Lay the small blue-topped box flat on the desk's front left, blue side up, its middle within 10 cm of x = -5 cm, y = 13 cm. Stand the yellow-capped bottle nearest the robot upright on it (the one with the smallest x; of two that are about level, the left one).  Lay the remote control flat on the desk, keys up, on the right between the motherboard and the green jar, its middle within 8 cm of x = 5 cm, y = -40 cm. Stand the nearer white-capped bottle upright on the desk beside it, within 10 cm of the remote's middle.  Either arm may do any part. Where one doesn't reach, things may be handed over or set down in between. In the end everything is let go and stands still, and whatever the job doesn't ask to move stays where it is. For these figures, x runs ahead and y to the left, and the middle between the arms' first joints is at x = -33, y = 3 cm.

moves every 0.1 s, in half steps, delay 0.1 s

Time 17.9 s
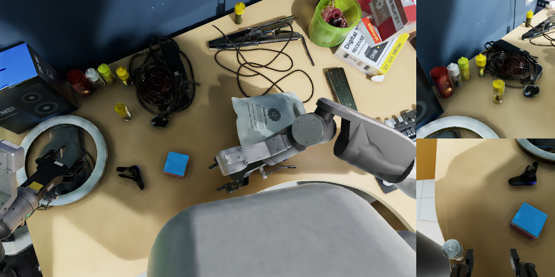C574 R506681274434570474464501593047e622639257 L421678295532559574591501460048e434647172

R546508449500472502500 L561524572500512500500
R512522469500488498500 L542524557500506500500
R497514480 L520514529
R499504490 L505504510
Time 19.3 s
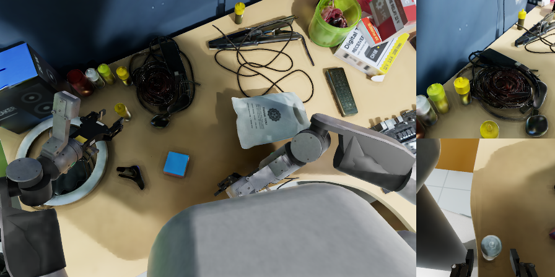C574 R507691260439569463448500585047e623639255 L439689323538559571588501453048e429656195

R481526487 L520536533
R485520489e487510507 L514526523
R490510495498500500467e493504510 L507512513500500500466
R496502500500498500467 L506504504500500500466
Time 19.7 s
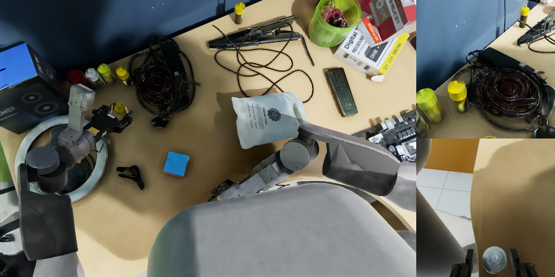C574 R504695258439569462448500585041e620642255 L441695328538559571588501453042e431658200

R498498502500500500478 L504498502500500498478
R498500500500500500484 L504500500500500498485
R498500500500500500484 L502500500500500498485
R498500500500500500484 L502500500500500500485
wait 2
R500484500
R500470500
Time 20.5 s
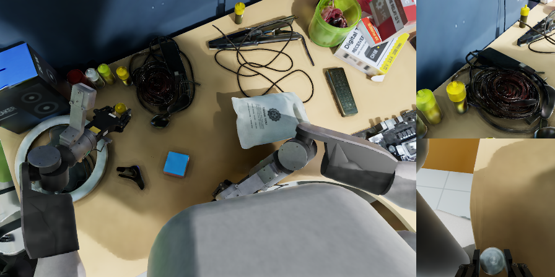C574 R504695258439569462448501585030e620642256 L442695328538559571588500453029e431659200

R503446510
R505430520
R516420559502508502490
R526418590502512502490
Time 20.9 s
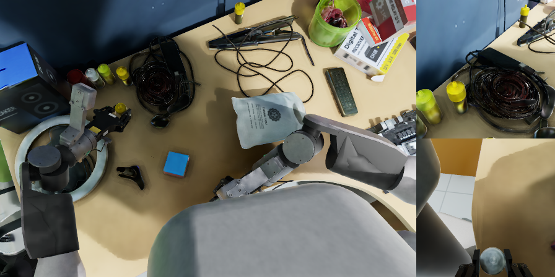C574 R505681261438568461449502586030e621639259 L442695328538559571588500453029e431659200

R542426611504520498490 L500490500
R548430616504524498490 L500480500
R560440616504526498490e542430505 L500464500
R566446619504528498490e542426499 L496454500
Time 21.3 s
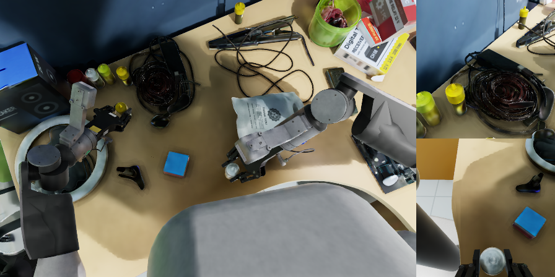C574 R512668279433568469460502592030e626631261 L442693328538559571588500453029e431659200

R576458620506530496490 L507446492502506500490
R580462616504532498490 L515444485502510500490
R586474612502530498490 L534450466502520500490
R592484611502530498490 L554458450500528502490
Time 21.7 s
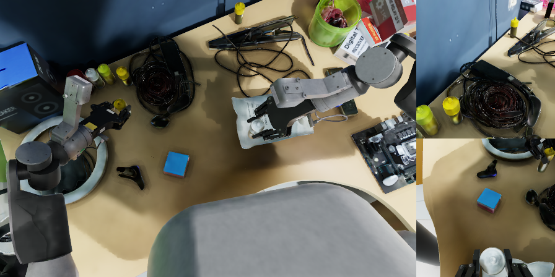C574 R526659302429568484479501598030e633618259 L446683325543559569585500448029e428657199

R599492601500528498490 L563468436500534502490
R605500598500528498490 L569476433500536502490
R610514588500526498490 L567486429500536502490
R615526580500524496490 L571490427500538500490
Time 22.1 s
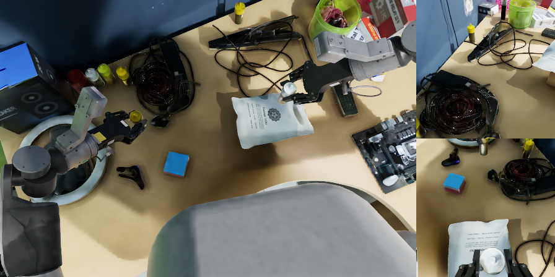C574 R546658322427568498498500600030e637608256 L459676313557559557570500429029e423652195

R614550560500520496490 L571498425500538500490
R611566542500516498490 L571500427500536502490
R605592517496512498490 L565508428498534502490e461464487
R598606501496510498490 L559514432500534500490e458460493
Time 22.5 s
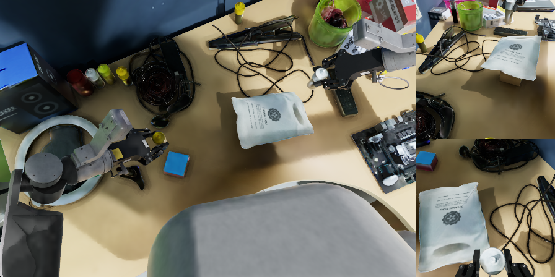C574 R570670334428569509511499599030e638604254 L476675297572558538547500412029e418648191

R575604485496506500490 L535528452500522502490
R558598480 L522534471498512502490
R529574486 L509534487
R508554495 L500532496e486488503
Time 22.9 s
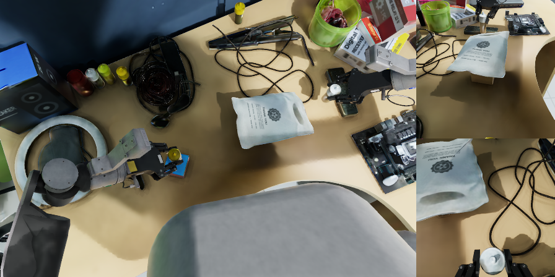C574 R582687332429569509513500599030e638609253 L481680290575559530537501407029e415644190

R498524502 L498520500e486488503
R498506502 L496510498
hold
L496500502
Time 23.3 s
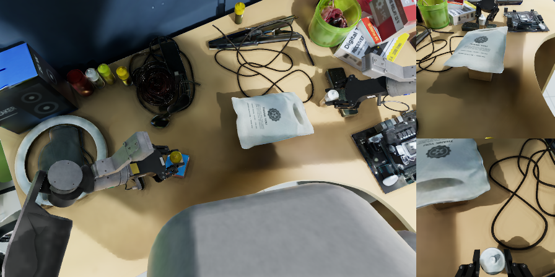C574 R582692331428569509514501599030e636614252 L481683290575559530537500407029e413643190

L496500502
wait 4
R498508498500502500490 L496510500
R498518498 L494520502
R498518496 L494522500
R500514498 L498516498
R500508502500502500518 L500508498500500498519
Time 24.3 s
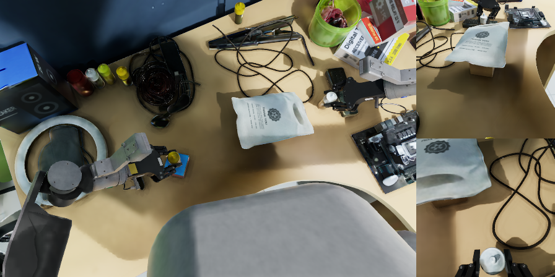C574 R582695331428569510514501599030e636615252 L480686290575559530537501407029e413643190

R500504500500502500518 L502506498500500498519e490492501
R500502500500502500514 L502504498500500498514e490490501
L500504496
hold
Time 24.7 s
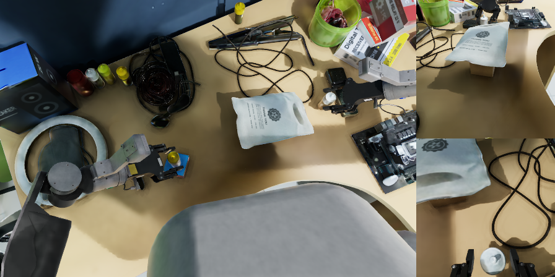C574 R582696331428569511515501599046e636615252 L480687290575558530537501407046e412642190

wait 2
R514480499 L488484493
R526462496 L475468488
R549426493 L449432480
R561402488 L436404473
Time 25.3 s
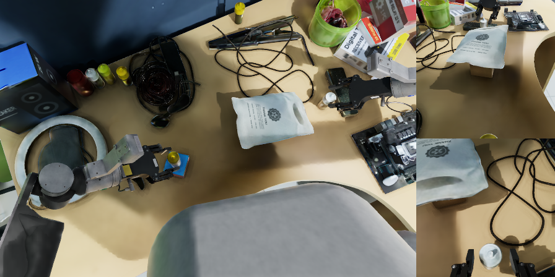C574 R585689331427568512516501599046e637607253 L476682288576558530537500407046e410638188

R565406489499496492500 L435404477
R560424480497496490500 L445416480e470434476
R535458484496498494500 L471454490e477452488
R516488495 L488490495
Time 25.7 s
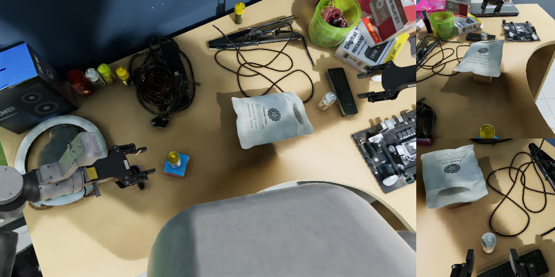C574 R595671329428569511515500599046e636581257 L466664284576558530537500407046e405628183

hold
hold
hold
hold
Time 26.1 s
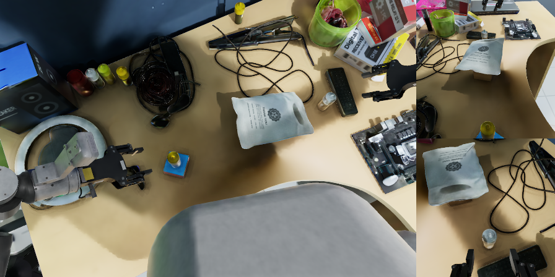C574 R596670329429569510515501599046e636579257 L465663284575558530537500407046e404626183

hold
hold
hold
hold
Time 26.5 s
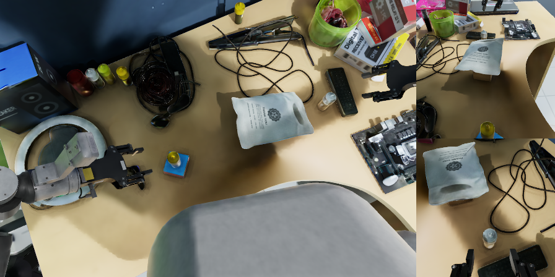C574 R596670329429569510515501599046e636579257 L465663284575558530537501407046e404626183

hold
hold
hold
hold
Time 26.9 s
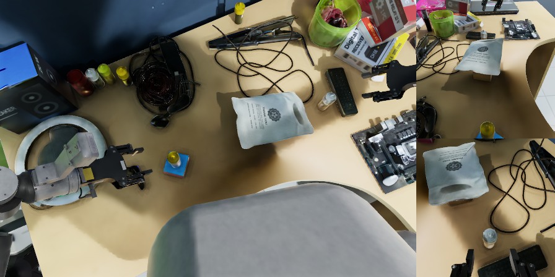C574 R596670329429569510515501599046e636579257 L465663284575558530537501407046e404626183

hold
hold
hold
hold
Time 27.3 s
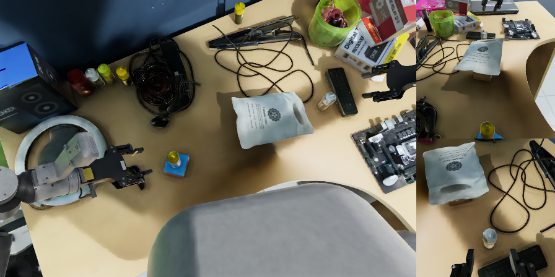C574 R596670329429569510515501599046e636579257 L465663284575558530537501407046e404626183

done
